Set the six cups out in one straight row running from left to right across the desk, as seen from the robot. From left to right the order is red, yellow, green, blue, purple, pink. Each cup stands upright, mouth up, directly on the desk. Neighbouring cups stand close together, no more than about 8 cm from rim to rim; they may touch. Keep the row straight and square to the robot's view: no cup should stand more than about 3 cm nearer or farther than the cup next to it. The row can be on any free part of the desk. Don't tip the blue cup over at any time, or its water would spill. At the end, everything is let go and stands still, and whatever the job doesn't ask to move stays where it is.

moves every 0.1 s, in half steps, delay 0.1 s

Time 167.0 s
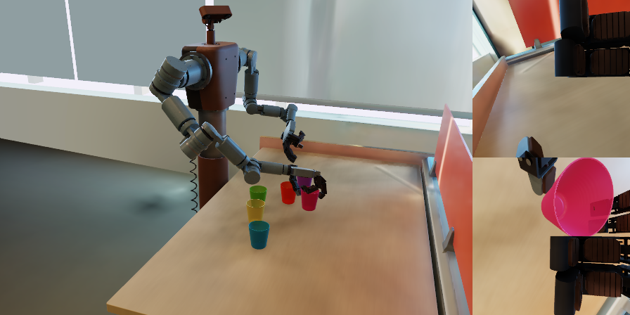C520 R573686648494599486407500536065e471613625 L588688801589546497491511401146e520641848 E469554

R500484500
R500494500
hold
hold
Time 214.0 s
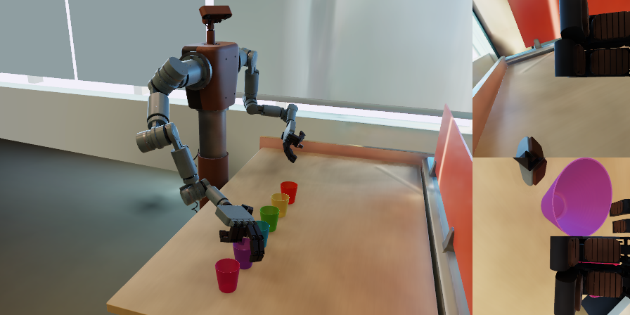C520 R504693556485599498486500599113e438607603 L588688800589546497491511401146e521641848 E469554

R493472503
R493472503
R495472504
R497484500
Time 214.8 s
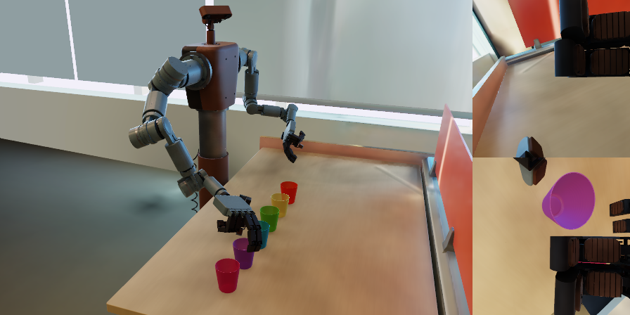C520 R502685557485599498486500599113e432601599 L588688800589546497491511401146e521641848 E469554

R500472500
R501472498
R501476498
R498486499
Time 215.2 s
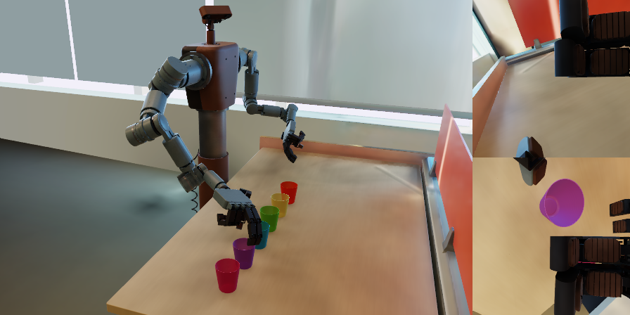C520 R502678557485599498486500599113e430598598 L588688800589546497491511401146e521641848 E469554

R500496500
hold
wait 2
R485506507e490500500
R443516528499498504500e469498502
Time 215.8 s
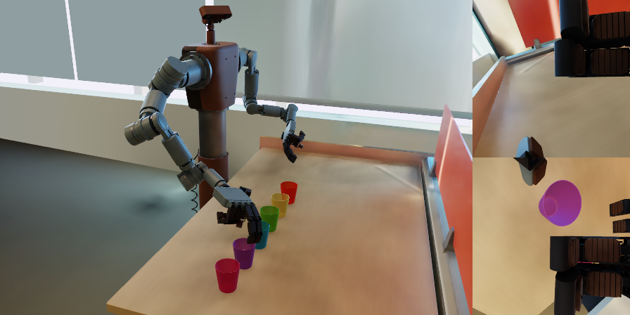C520 R502677557485599498486500599113e428597597 L588688800589546497491511401146e521641848 E469554

R393522553500496507500e442494502
R357514575500498507500e423486504
R339494586e416476506
R342468588502498501500e418462507
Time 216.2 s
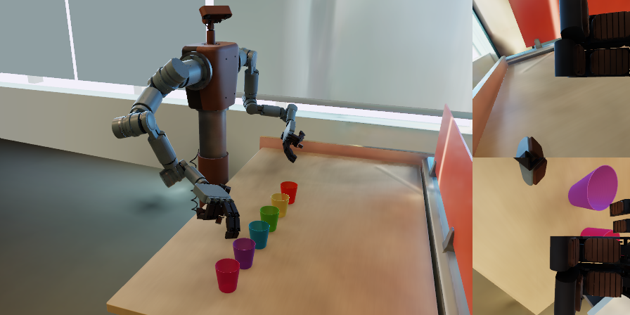C520 R479678570482598496484501599113e417594598 L588688801589546497491511401146e520641848 E469554

R360444581503500500500e428450507
R385432567501504498500e445450505
R417436546502504497500e463456503
R453458528e480468500
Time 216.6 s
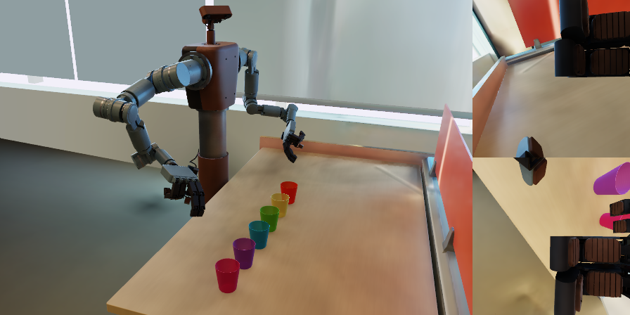C520 R452666586484599497485500599113e403586599 L588688800589546497491511401146e521641848 E469554

R481484509e493488500
R497498500
hold
hold
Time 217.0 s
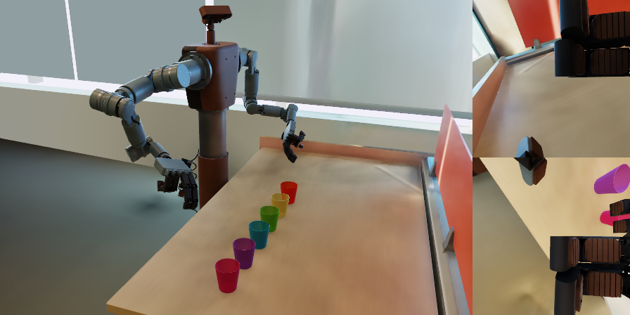C520 R449662588485599498485499599113e400583599 L588688800589546497491511401146e520641848 E469554

hold
B495500500
B490500500
B485500500
B482500500
B481500500
B481500500
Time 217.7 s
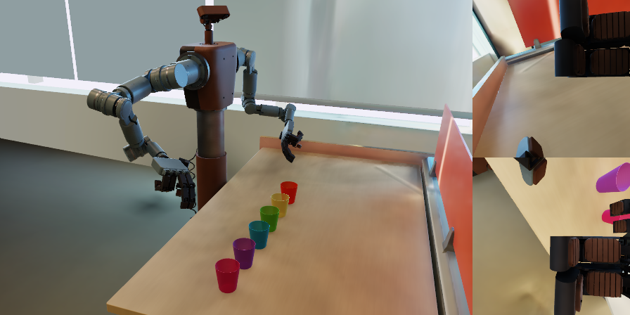C520 R446662589485599498485500599113e398582601 L585688802589546497491511401146e518641849 E469554

B486500500
B491500500
hold
hold
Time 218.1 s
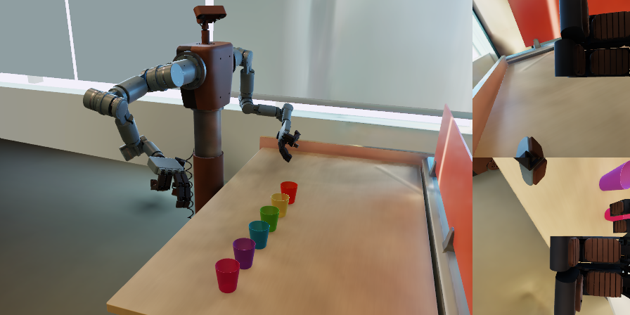C520 R442662590485599498485500599113e394582602 L582688803589546497491511401146e514641851 E469554

hold
hold
hold
hold
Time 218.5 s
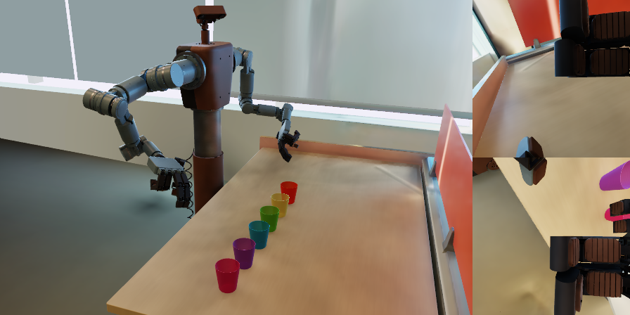C520 R442662591485599498485500599113e394582602 L582688803589546497491511401146e514641851 E469554

hold
hold
hold
hold
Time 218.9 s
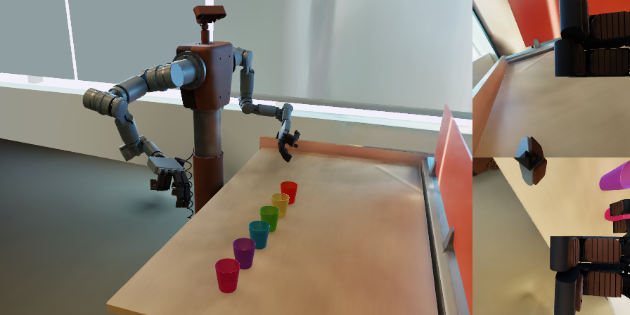C520 R442662591485599498485500599113e394582602 L582688803589546497491511401146e514641851 E469554

hold
hold
hold
hold
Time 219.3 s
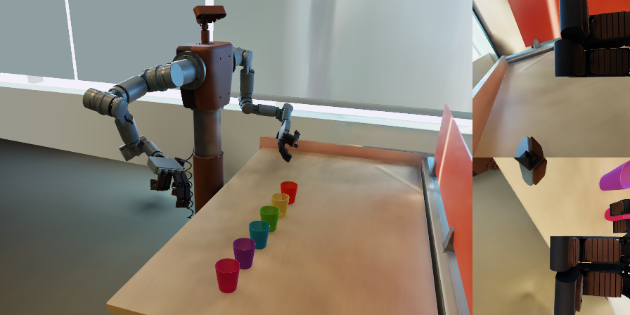C520 R442662591485599498485500599113e394582602 L582688803589546497491511401146e514641851 E469554

done
